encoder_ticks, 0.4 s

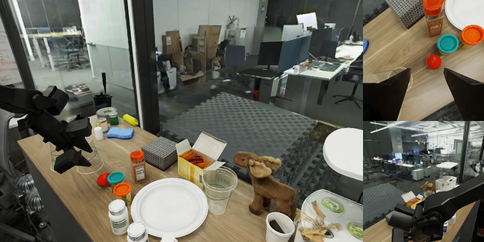R joints 36 124 91 -36 24 67, 433 234 115, 51 -13 -85, -52 -83 -19, 56. Camera 223 -361 510, 65 61 -44, 68 -73 -1
2462,3455,3083,1642,2318,2808,56

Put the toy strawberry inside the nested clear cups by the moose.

2450,3487,3142,1552,2314,2639,56
